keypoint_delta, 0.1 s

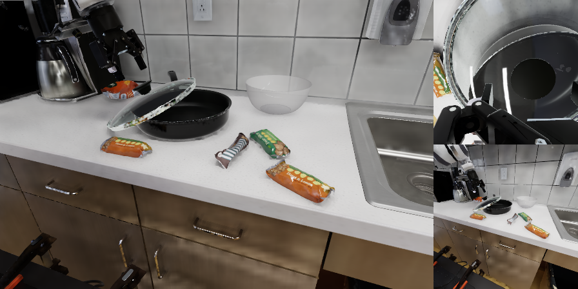R -224 154 696, 38 93 -5, 40 -11 91, 87. Camera 293, -1 47 88, 100 2 0

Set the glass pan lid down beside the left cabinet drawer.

R498510499509499508505494499
